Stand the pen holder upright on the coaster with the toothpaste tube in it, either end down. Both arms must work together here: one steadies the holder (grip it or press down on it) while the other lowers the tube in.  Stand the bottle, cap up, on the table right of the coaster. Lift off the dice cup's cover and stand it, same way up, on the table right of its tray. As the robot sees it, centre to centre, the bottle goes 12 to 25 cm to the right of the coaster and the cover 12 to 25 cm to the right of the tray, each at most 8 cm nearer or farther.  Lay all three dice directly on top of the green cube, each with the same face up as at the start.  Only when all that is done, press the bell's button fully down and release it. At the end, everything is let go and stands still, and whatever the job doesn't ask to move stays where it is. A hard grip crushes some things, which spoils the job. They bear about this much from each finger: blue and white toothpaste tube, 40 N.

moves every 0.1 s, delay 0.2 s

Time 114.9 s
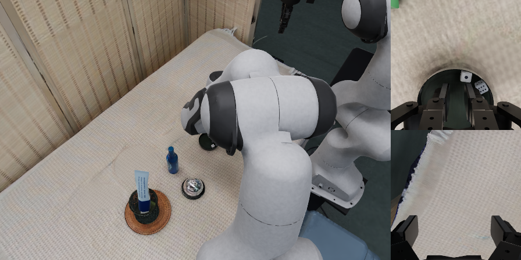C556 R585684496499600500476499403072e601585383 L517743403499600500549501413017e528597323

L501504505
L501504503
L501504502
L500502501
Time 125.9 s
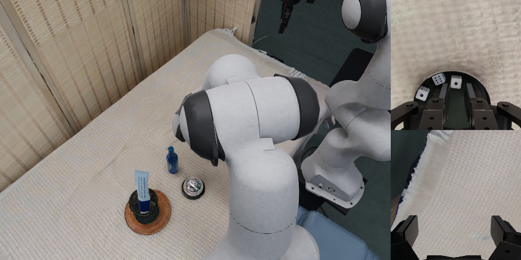C556 R585684496499600500476499403072e601585383 L514744395501600500428500431017e520596319

L495500497
L494500497
L495500497
L497500498
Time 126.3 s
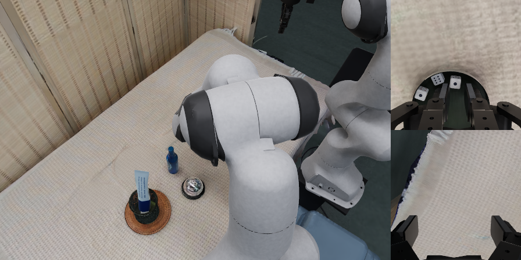C556 R585684496499600500476499403072e601585383 L514744395500600500428500431017e520595319

L498500498
L499500498
L499500498
L498500498
L498499499
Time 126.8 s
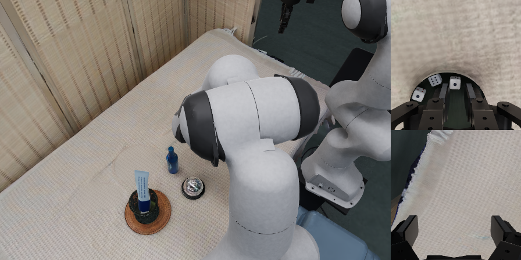C556 R585684496499600500476499403072e601585383 L513744394500600500428500431017e520595318

hold
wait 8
L500501500500501500484
L500501500500501500484
L500501500500501500487
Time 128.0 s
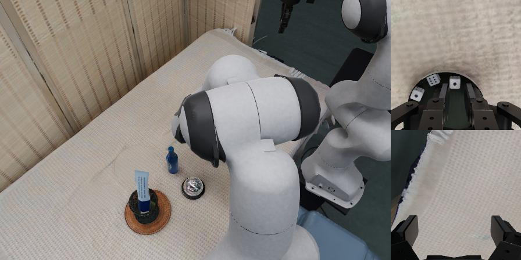C556 R585684496499600500476499403072e601585383 L513743394500600500428500430013e520595318

L500501500500501500491
L500501500500501500491
L500501500500500500491
hold
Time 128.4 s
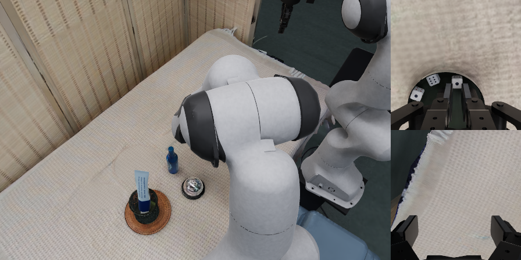C556 R585684496499600500476499403072e601585383 L513743394500600500428500431009e520595318

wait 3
L499494500
L498488501
L498480502
L498472502
L507466514
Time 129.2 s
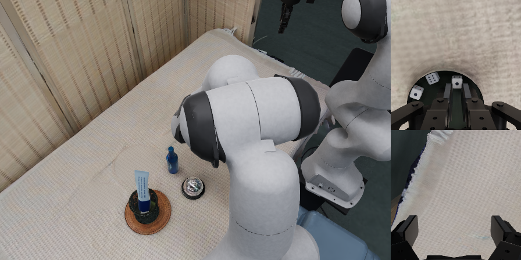C556 R585684496499600500476499403072e601585383 L512742395500600501428501431009e520594317

L516462527
L527465546
L536471561
L541477569
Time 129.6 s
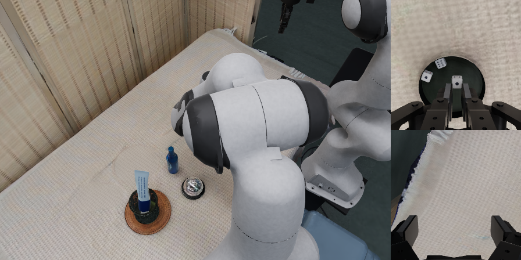C556 R585684496499600500476499403072e601585383 L514733400499600502427501432009e522593315

L544484574497498499491
L542490575497498499491
L539494576497498500491
L530505564497498500491
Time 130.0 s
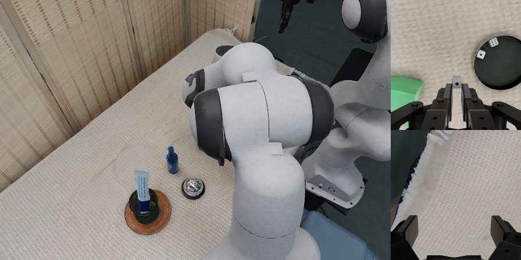C556 R585684496499600500476499403072e601585383 L525724418500600503426502433009e524595319

L522514553497498501491
L512519535497498501491
L505520521497498502491
L501512512497498502491
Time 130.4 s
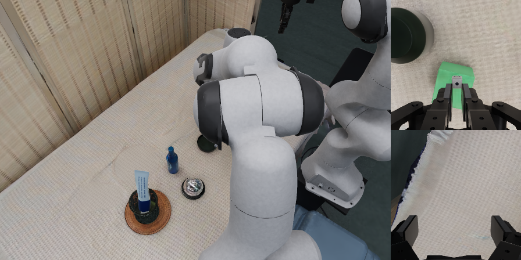C556 R585684496499600500476499403072e601585383 L534725432502600503426503433009e525602328

L500504507497498502491
L500498506498498502491
L500497505498498503491
L500498504498498502491
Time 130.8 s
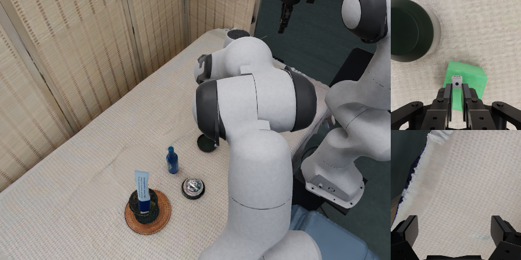C556 R585684496499600500476499403072e601585383 L534728434502600502426503432009e525605332

L500498504498498502491
L500498504498498502491
L500499503498498502491
L500499504498498502491
L501501504
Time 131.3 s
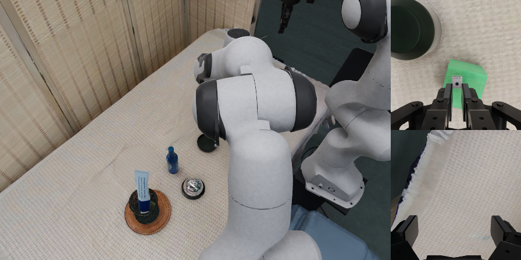C556 R585684496499600500476499403072e601585383 L534727434501600501427502432009e525605332

L502502503
L502503502
L500502501
hold
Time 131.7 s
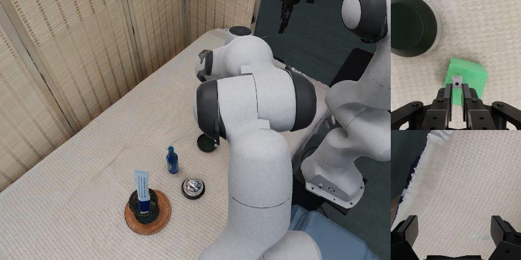C556 R585684496499600500476499403072e601585383 L534727435500600500428500431009e525606333

L498499499
L498499499
hold
hold
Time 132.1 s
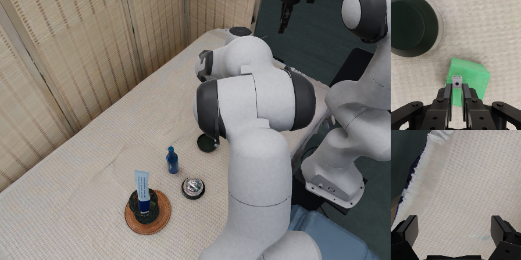C556 R585684496499600500476499403072e601585383 L534728435500600500428500431009e525606333

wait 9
L500503500
L499507501
L499511501
L499514502
L500515502
L501516502
L501511503
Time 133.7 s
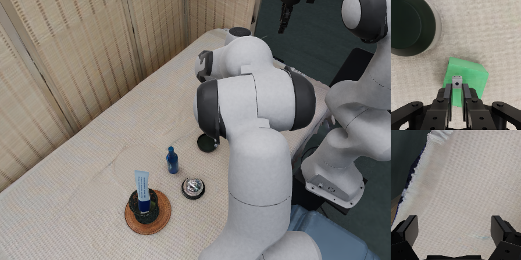C556 R585684496499600500476499403072e601585383 L533729435500600499428499431009e525607333

L501507503
L501505504
L501505504
L501505504
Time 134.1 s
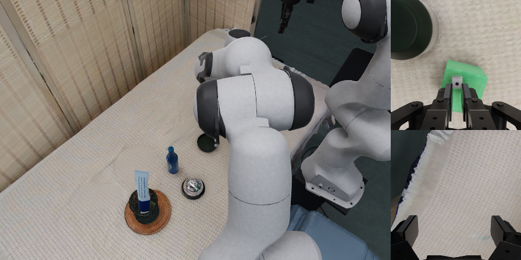C556 R585684496499600500476499403072e601585383 L533730435500600498428499431009e525607334

L501505504
L501505503
L501505502
L500504501
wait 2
